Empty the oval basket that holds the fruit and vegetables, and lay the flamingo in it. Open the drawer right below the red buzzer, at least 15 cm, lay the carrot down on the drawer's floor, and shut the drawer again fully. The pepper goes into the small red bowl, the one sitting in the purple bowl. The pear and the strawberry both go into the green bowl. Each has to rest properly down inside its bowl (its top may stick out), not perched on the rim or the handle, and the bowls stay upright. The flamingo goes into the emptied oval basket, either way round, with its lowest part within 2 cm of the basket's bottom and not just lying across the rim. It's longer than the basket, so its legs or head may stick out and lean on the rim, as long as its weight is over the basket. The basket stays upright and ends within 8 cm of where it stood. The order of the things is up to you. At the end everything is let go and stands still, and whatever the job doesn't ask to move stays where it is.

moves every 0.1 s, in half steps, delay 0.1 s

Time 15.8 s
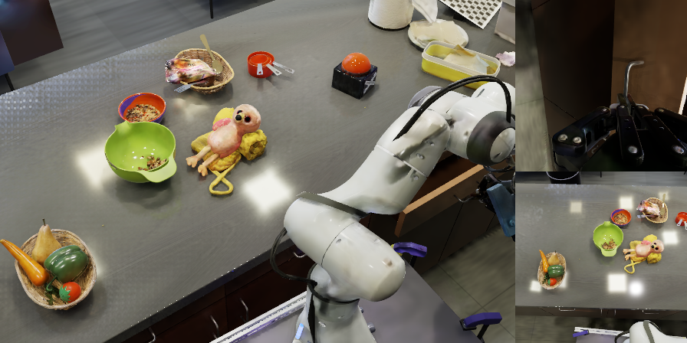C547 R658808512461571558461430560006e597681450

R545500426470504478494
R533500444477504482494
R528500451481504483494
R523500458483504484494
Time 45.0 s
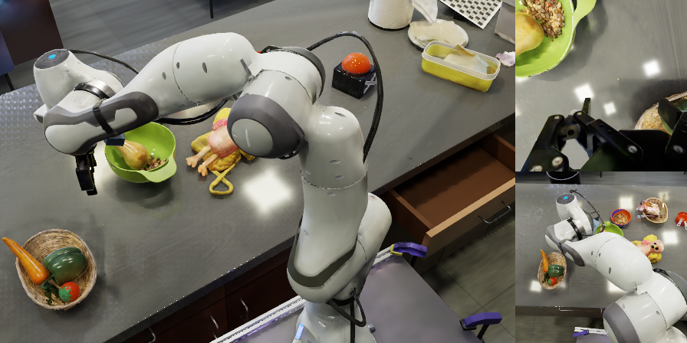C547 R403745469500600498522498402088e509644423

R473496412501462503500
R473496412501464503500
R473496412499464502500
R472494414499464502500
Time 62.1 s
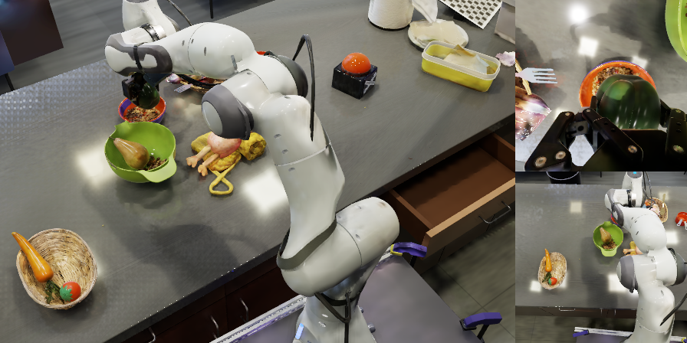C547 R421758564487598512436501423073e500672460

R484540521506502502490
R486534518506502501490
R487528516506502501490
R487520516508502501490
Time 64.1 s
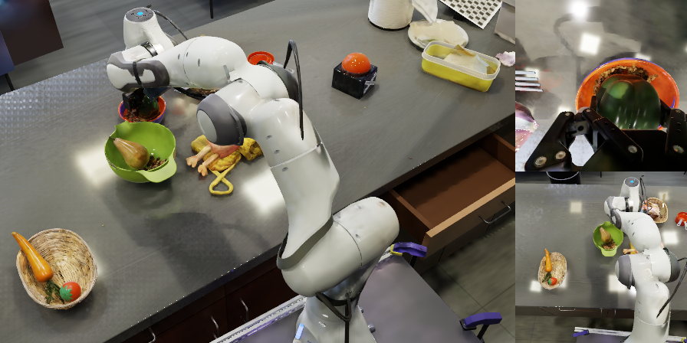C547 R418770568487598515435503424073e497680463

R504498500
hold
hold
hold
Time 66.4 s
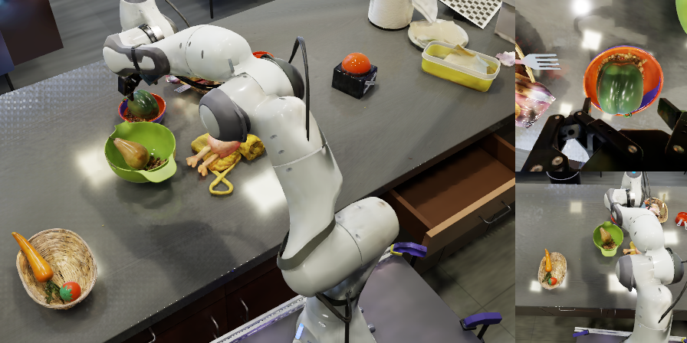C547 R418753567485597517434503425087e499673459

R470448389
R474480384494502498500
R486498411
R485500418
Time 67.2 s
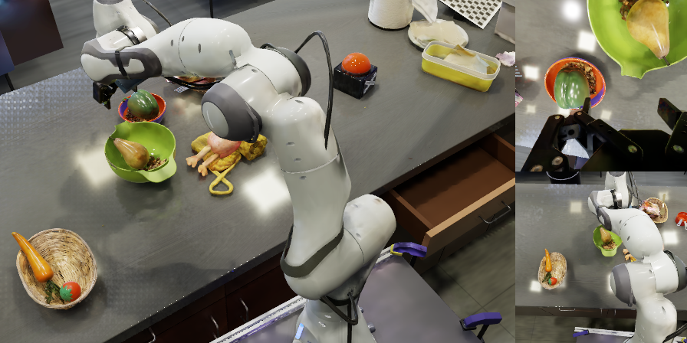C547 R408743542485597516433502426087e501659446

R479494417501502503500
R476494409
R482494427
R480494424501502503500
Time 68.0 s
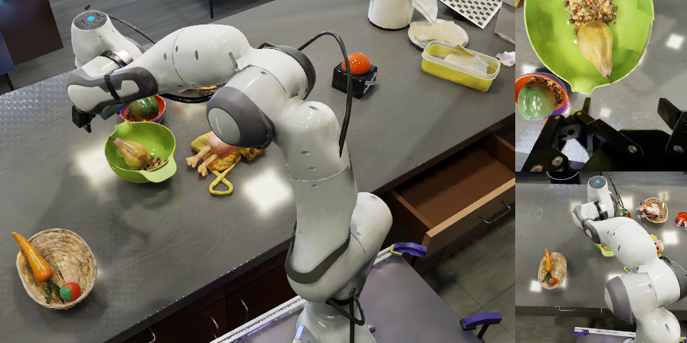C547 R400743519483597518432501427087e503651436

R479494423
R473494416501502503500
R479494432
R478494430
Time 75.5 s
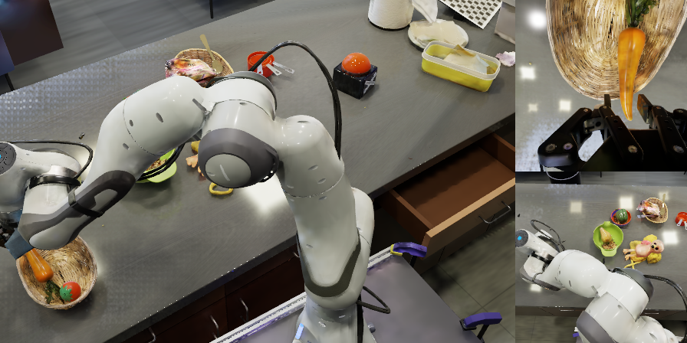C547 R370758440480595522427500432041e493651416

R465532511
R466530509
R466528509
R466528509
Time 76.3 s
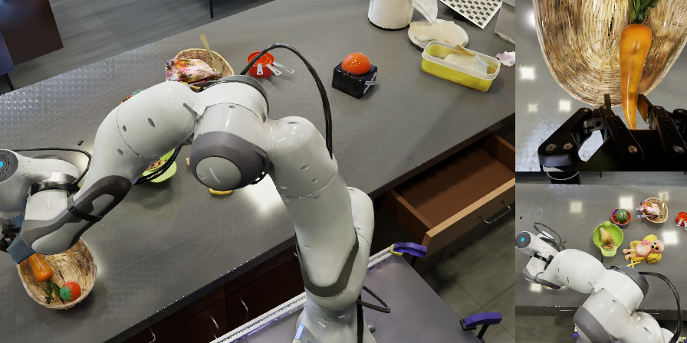C547 R369764442480595522427500432041e490654417

R472510505
R472510505
R476510505
R483508504
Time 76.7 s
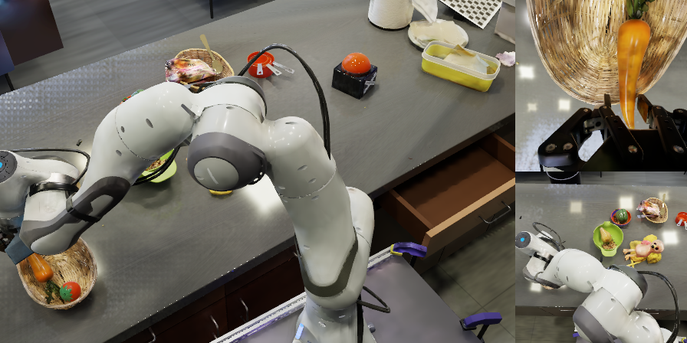C547 R367764442479595522427500432041e489655417

R490504502
hold
hold
R503496499
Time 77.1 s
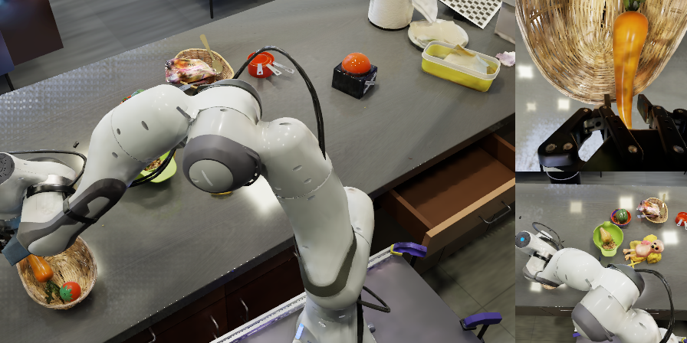C547 R365766442478595522427499432041e487656417

R505496498
R505498498
R505498498
R505498498
R505498498
R505498498
R505498498
R505498498
R505498498
R505498498
R505498498
R505498498
R505498498
R504500500
R504500500
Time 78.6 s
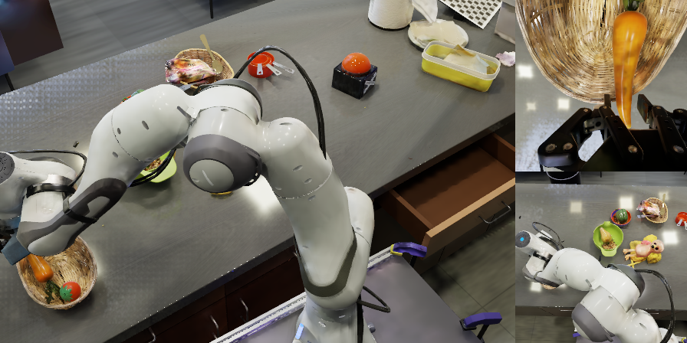C547 R365765442478595522427499432041e487656417

hold
hold
R500500500500500500460
R499500502500500500460
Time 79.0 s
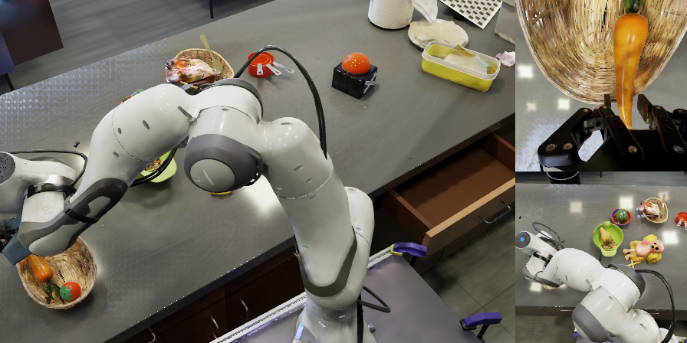C547 R366765442478595522427499432040e488656417

R499500502500500500461
R499500502500500500471
R499500502500500500479
R499500502500500500482
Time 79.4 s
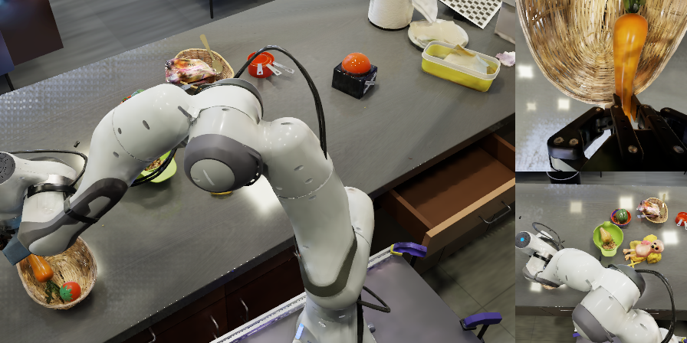C547 R366765442478595522427499432018e488656417

R499500502500500500482
R499500502500500500482
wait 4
R501482503
R503464503
R508424506
R512392507
R512368503
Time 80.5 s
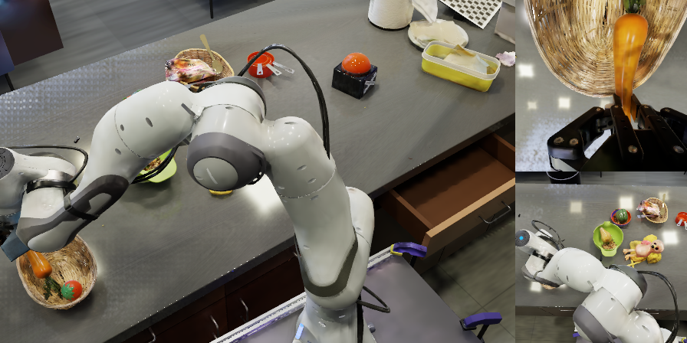C547 R366760443477595523426499433018e490654417

R510358498
R505360493494496498490
R501364492494496498490
R499370491494496498490
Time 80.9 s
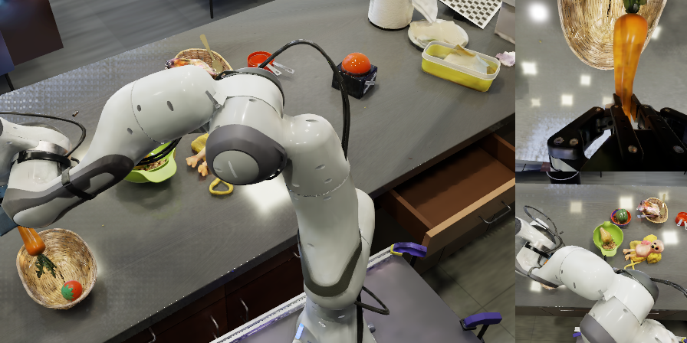C547 R367739444477594525425500433018e497649415

R497372492494494498490
R493414491493494497490
R493452491493494497490
R491488490493494497490
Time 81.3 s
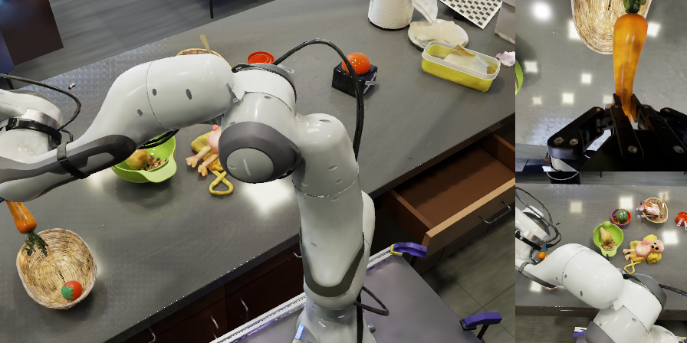C547 R368720445477594526425500434018e501646413

R491506492493494497490
R489510491492494499490
R489508491492494499490
R488506493494496499490
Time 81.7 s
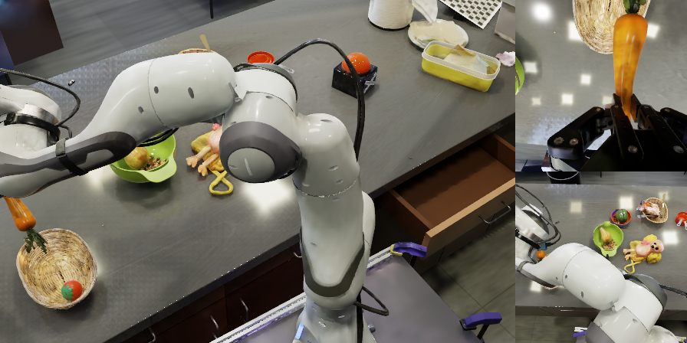C547 R368719444478594525426500433018e501646413

R489504495
R490502498
R494500499
hold
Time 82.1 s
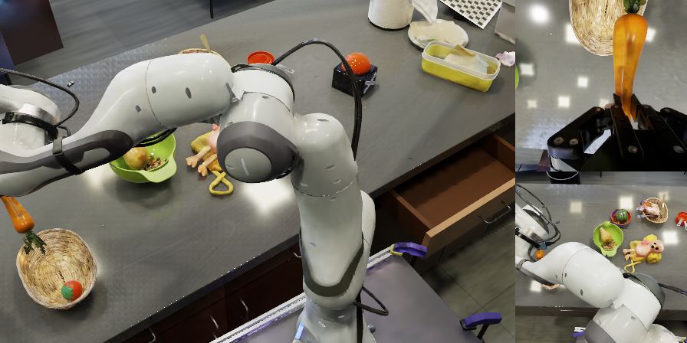C547 R367720443477595522427499432018e500646414

hold
hold
hold
hold
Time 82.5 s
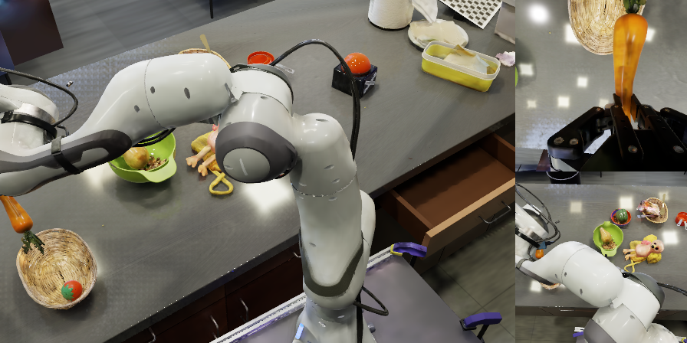C547 R367720443477595522427498432018e500647414

hold
R507500514501502498490e501500503
R518504554499508497490e502500512
R537508616498518495490e504502526
R566514690497528492490e506504542
R602520758495536491490e510506559
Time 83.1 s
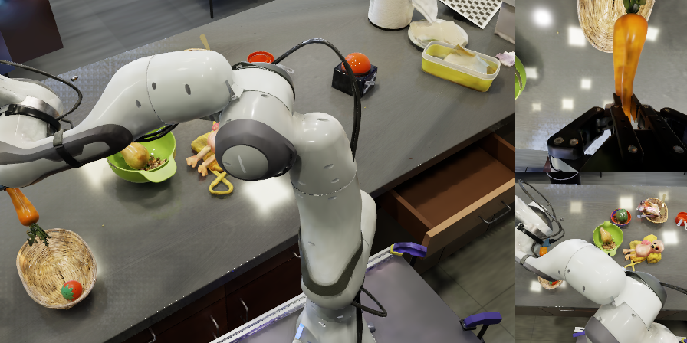C547 R370721452480595523423500436018e501647416

R579518700496528494490e506506546
R611522727494534493490e511508555
R658524755491542492490e518510564
R628518697492534492490e514508549
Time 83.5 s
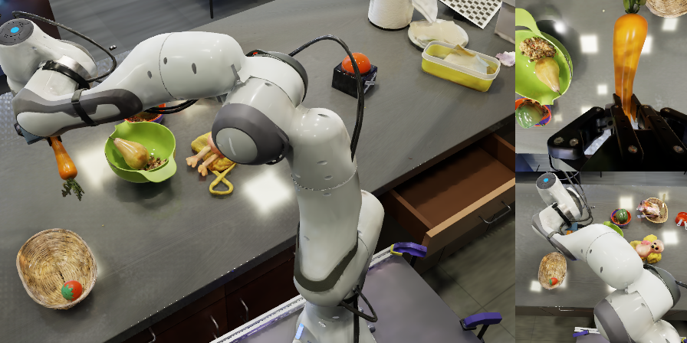C547 R387724489489597523413502451018e503647425

R686520739491542492490e525510563
R627514655493530495490e517508542
R698520697492540494490e530508557
R781524732487552494490e549510569
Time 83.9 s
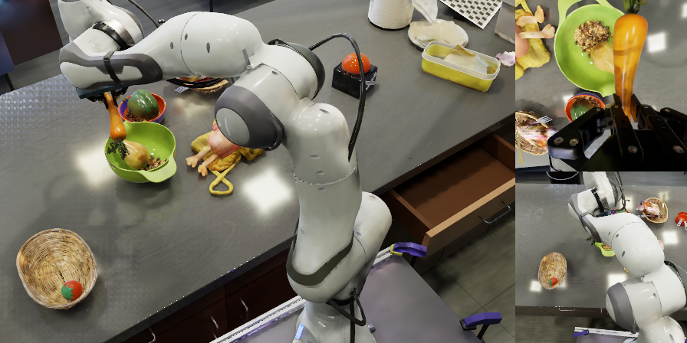C547 R413727522497598520405504469018e507648434

R734518684489542495490e542508555
R805520697488550497490e559510565
R700512617492534499490e538508543
R779516625489546500490e556510548
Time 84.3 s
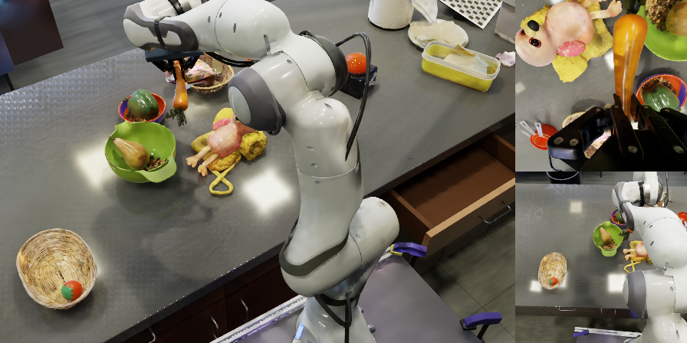C547 R456730553504599513400505492018e515649442

R696510580492534499490e538508534
R799512590489546500490e562510542
R716508560493534501490e546508531
R809512555490546502490e570510535
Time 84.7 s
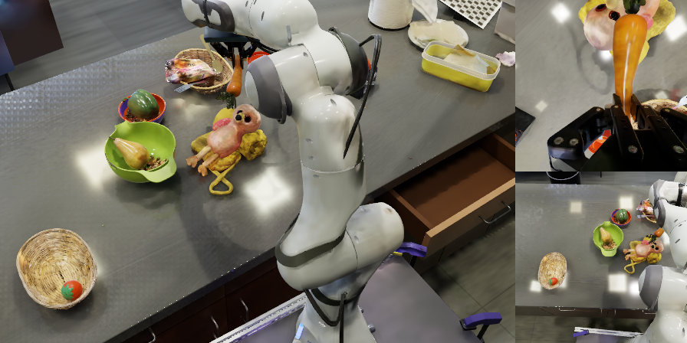C547 R495732567506600507401505513018e523650448

R719508532493534501490e551508524
R807510515491546505490e573510527
R715506506494534504490e551508518
R796506480493544506490e573510516
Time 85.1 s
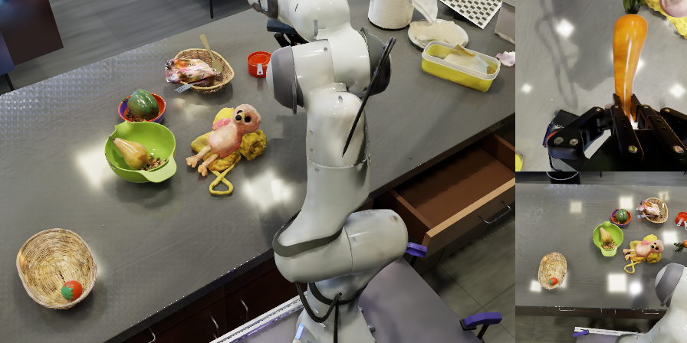C547 R537733571505600501406504533018e534651452

R707504480495532502490e552508511
R777504448494542504490e572508509
R823504408493550506490e588510503
R754502422496540505490e569508501
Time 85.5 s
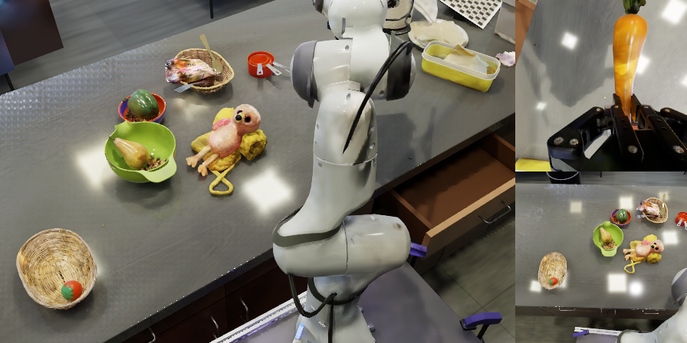C547 R577734566502600496414504551018e544652453

R772502391497544507490e579508495
R761500369497546507490e579510488
R686500402498534504490e556508491
R690498384498534504490e559508489
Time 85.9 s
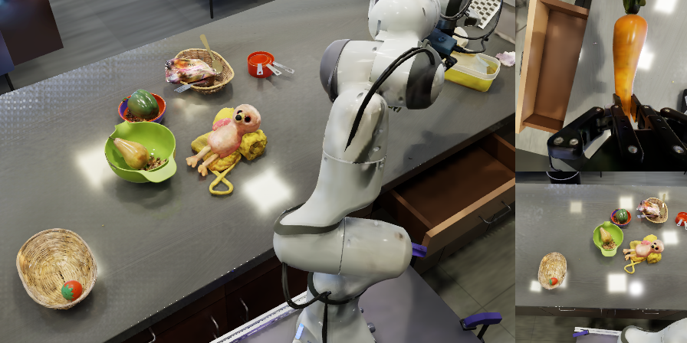C547 R619735548496600494427501569018e556652452

R673498376498534504490e556508485
R667498370498534504490e555508484
R646498380500530504490e548508484
R602498415501522503490e534508491
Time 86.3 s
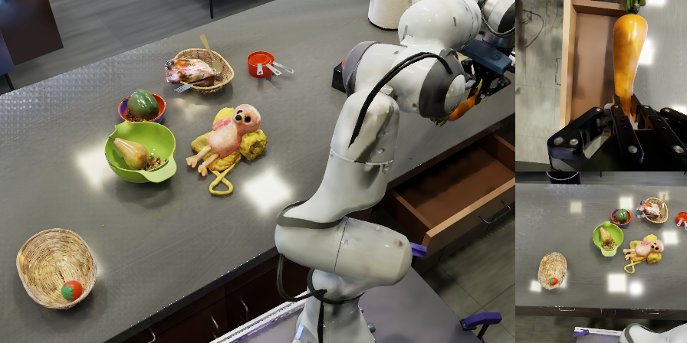C547 R645734528492600495439499580018e565653449

R554498456500514500490e518506499
R523498488499506497490
R507498503
R506498502
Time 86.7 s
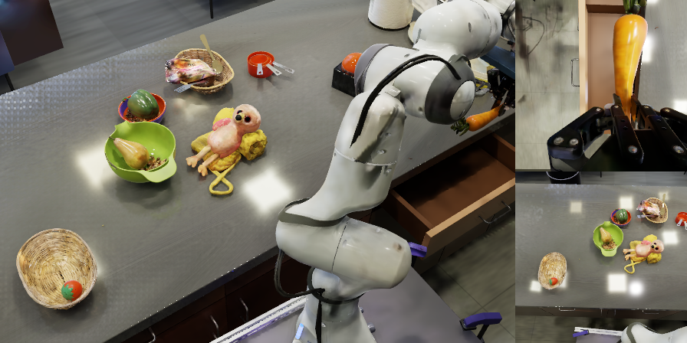C547 R654734520490599497444497583018e569653447

R506498501
R510498498497504497490
R511498496497504497490
R508500497
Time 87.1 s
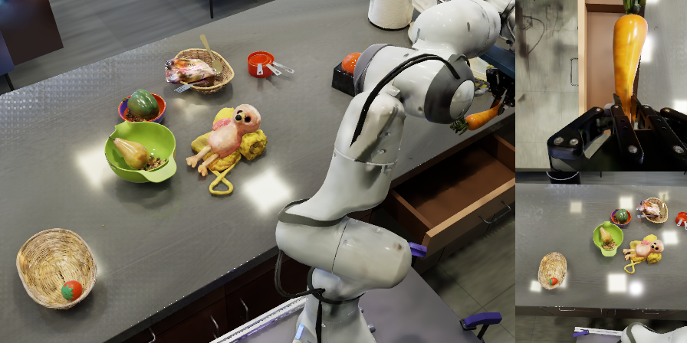C547 R654734520491599497444498583018e568653447

R503500497
hold
hold
hold
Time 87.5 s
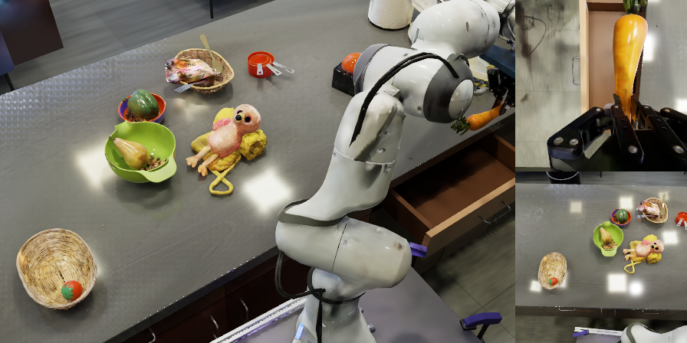C547 R655734520491600496445499583018e568654448

hold
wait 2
R501520498
R501542498
R501570498
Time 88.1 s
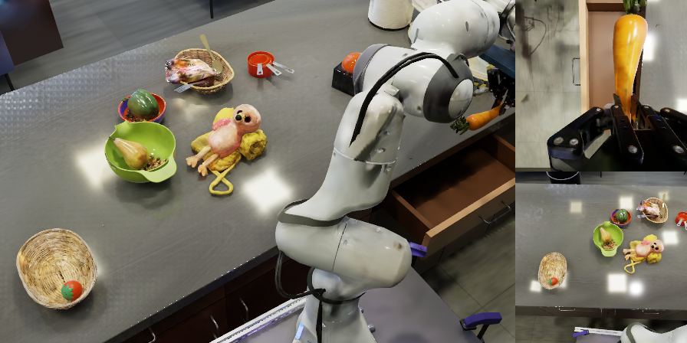C547 R655735520491600495446499584018e568654448

R503594499
R502606501502500501490
R498584504
R497582507
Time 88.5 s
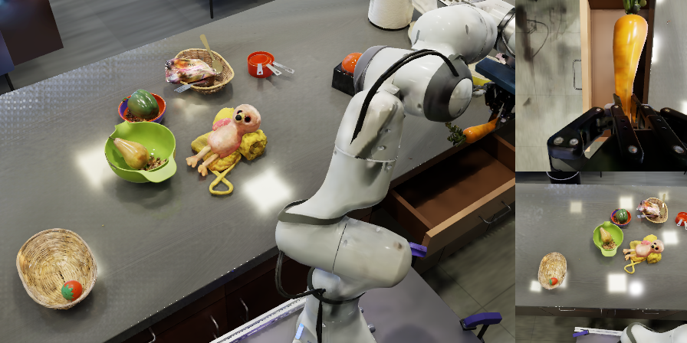C547 R655746519491599492446501584018e569656451

R496582509506498501490
R496592509508496501490
R495574507508496501490
R495580507508496501490
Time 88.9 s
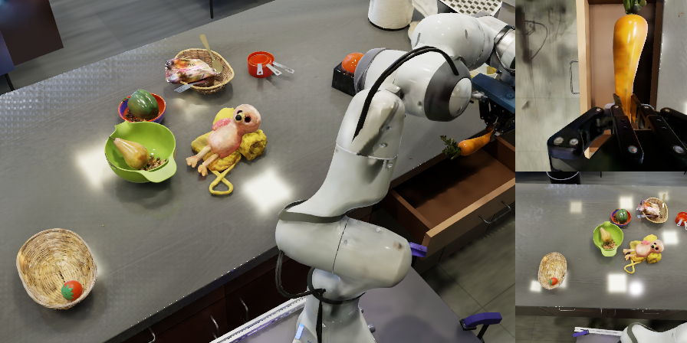C547 R655758519490599491447502585018e570659454

R497584507508496501490
R497594507508496501490
R498576506508496501490
R498580504509496499490
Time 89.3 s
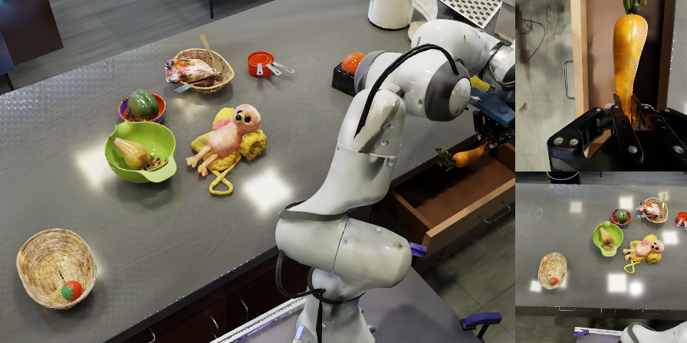C547 R655770519490599491447502585018e571662457

R500584504509496499490
R500592504511496500490
R498574504510496502490
R500578504508496501490
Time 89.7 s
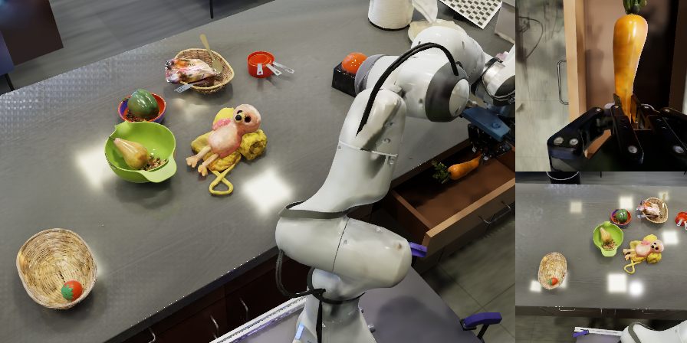C547 R655781519491599491447503585018e573666460

R500582504508498501490
R500588504508498501490
R500576504508498501490
R502570505508496501490
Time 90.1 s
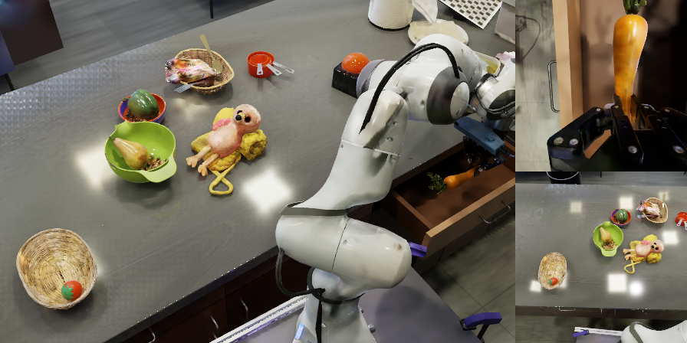C547 R655792519490599491447503585018e575671463

R502558505511496500490
R503550508511496500490
R503542508511498500490
R503536508508498501490
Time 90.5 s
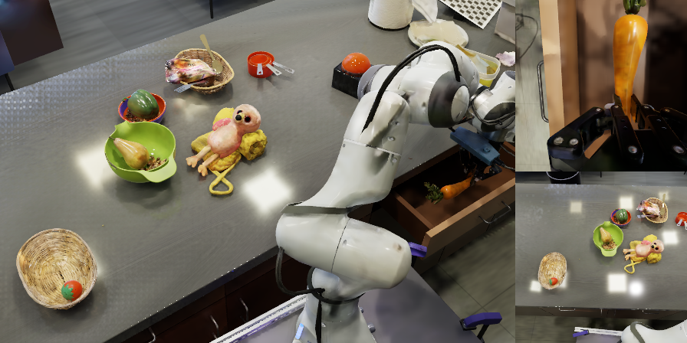C547 R655801519491599491446503584018e576675465

R503532508508498501490
R503528508508498501490
R504526511511498500490
R506526511511496500490
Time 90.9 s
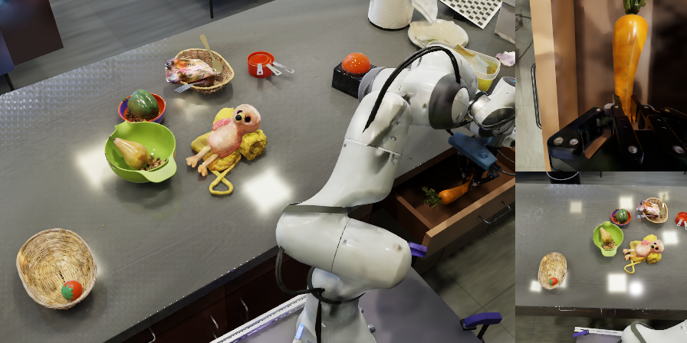C547 R654805518490599491447503585018e577677466

R506524511511496500490
R505520509508496501490
R505514509508498501490
R506508511509498499490
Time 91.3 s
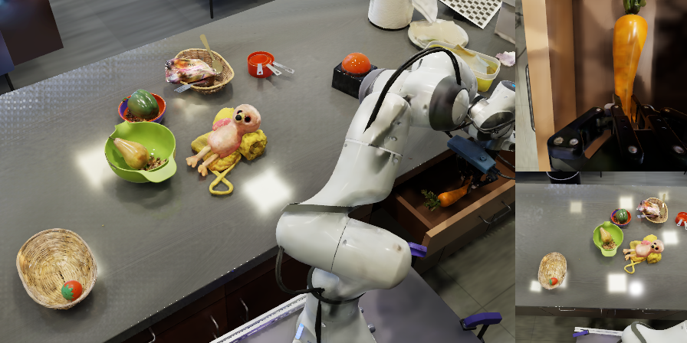C547 R654808518490599491446503584018e577678466

R504506511509498499490
R504504511509498499490
R504504511508498501490
R502504505508498501490
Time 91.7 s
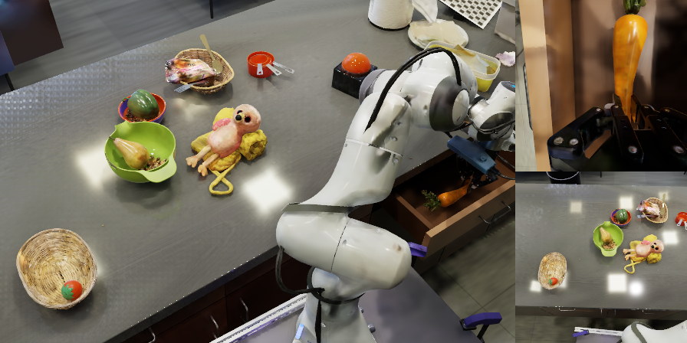C547 R655808519491599492446502584018e578679466

R501502503506498501490
hold
hold
R494498498
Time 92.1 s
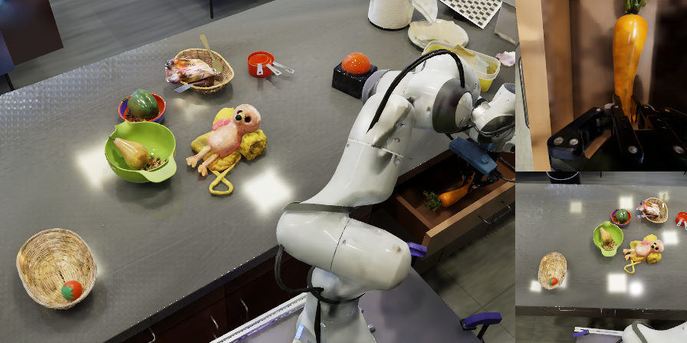C547 R656809520491599495446499584018e579679466

R494498498
R495498496
R495498496
R497496497
